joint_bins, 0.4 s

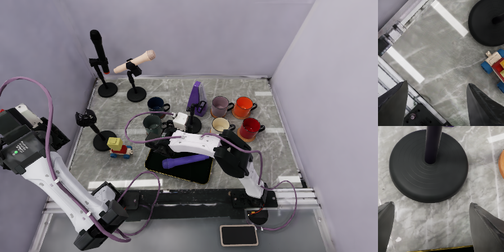R joints 66 123 93 -62 70 84, 299 4 113, 86 -38 -32, -37 -92 10, 66. L joints 45 53 81 -74 1 0, 138 446 301, 50 49 -72, 71 -71 1, 52. Camera -124 7 858, 51 -3 -86, -2 -100 2

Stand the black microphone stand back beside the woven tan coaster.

123 126 117 153 132 117 190 128 128 128 128 128 128 148
